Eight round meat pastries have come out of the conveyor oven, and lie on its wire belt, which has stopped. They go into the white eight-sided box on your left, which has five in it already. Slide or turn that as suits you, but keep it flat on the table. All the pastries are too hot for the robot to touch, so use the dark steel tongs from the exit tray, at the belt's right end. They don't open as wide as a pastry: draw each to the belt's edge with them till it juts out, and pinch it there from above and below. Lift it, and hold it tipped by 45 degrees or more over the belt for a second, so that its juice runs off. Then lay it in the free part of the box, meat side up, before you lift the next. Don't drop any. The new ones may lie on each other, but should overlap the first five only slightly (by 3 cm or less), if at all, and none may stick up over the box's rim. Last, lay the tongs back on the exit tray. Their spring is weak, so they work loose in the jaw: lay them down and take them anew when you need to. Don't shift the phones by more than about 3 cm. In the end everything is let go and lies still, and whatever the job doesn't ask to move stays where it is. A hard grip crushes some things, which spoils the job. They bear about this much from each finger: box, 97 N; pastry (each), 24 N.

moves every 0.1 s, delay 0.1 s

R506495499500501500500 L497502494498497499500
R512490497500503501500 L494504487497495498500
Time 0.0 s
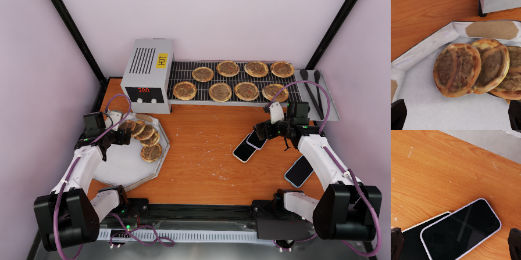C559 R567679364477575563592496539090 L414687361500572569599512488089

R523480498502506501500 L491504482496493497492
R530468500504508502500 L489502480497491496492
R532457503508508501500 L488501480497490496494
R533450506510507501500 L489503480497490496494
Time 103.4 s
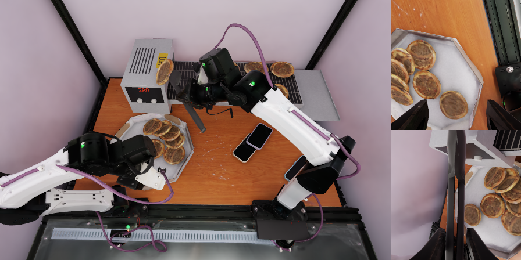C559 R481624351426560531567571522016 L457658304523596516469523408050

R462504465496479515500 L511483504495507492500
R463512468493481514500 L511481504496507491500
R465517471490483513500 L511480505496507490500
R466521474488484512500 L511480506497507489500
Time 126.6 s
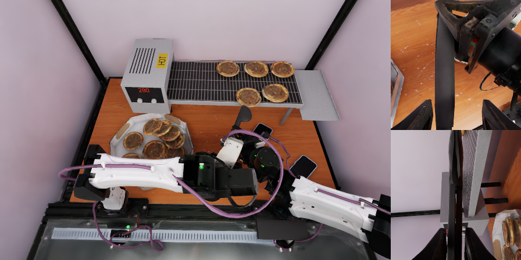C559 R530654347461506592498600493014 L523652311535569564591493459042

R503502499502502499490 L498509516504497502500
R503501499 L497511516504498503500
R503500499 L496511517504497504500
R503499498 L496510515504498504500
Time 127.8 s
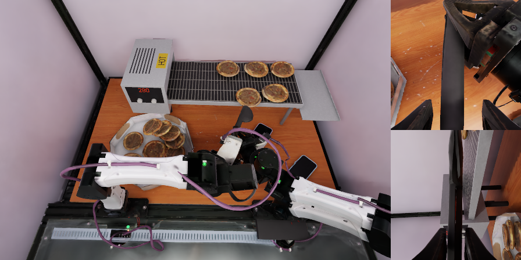C559 R531655347463504593498600495014 L523656315531569566592496461042

L499499502
hold
hold
hold
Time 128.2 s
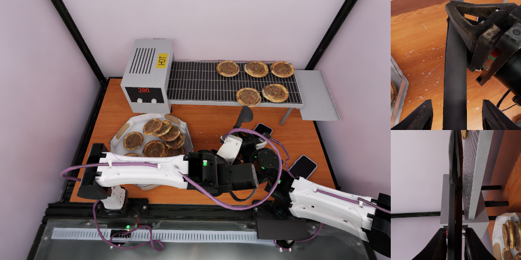C559 R531655347463504593498600495014 L522656316531567567592497461042

hold
R500501500500500499505 L500500500499500500495
L500500500499500500495
L500500500500500500490
L500500499500500499490
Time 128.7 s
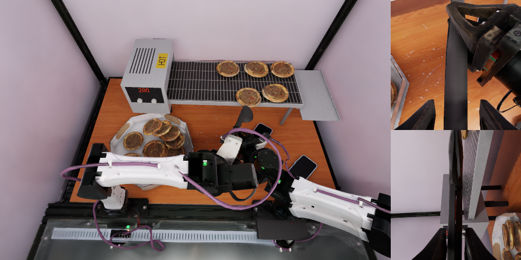C559 R531655347463504593499600495014 L522656316531567567592497461036

L500500499500500500490
L500500499500500500490
L500499499500500499490
L500499499500500499490
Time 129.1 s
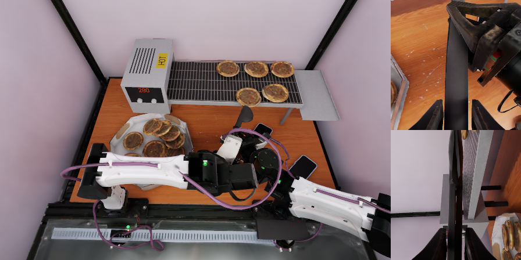C559 R531655347463504593499600495014 L522656316530567567592497461022

L501499499499500499490
L501499499499500499491
L501499499499500499495
L501499499499500499495
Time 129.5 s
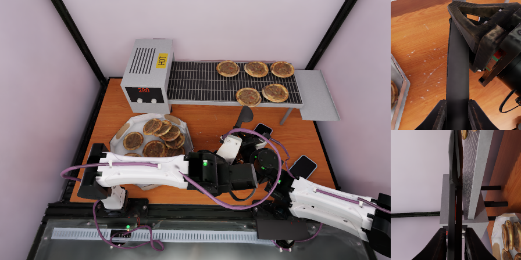C559 R531655347463504593499600495014 L522656316530567568592498461018

R499501499500500501514 L501499499499500499495
R499502499500500501509 L501499499499500499505
R499504498500500501540 L502499499
R499502498500500501535 L501499498
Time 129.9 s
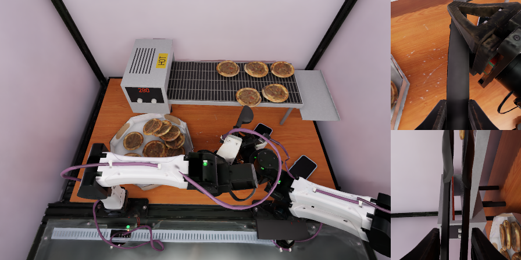C559 R531656346463505593500600494030 L522656316530567568592498461018

R499502498500500502532 L501499498
R500498500501500502510 L501500498
R500495503502499503500 L503500501
R499493505502498504500 L505500503499502500500
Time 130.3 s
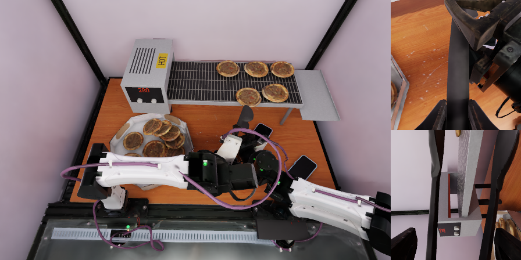C559 R530658346461507592502600493065 L522656317530567568592497461018

R501492512503498504500 L508501510
R505491518503499505500 L511502516
R507492520504500505495 L513506518499502499500
R506493517504500504495 L513510516
